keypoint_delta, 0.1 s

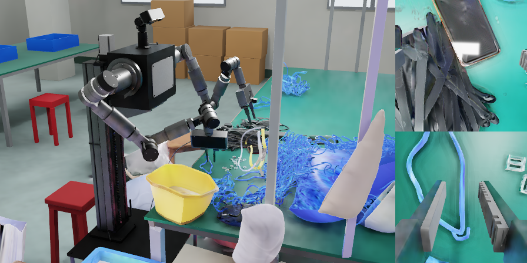R 63 812 1848, 8 90 42, 98 -1 -18, 25. L 281 705 2118, 31 95 -10, -31 0 -95, 92. Camera 869, 0 34 94, 100 0 0

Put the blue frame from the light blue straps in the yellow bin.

R502498494505499499496499500 L500500500500500500500500500
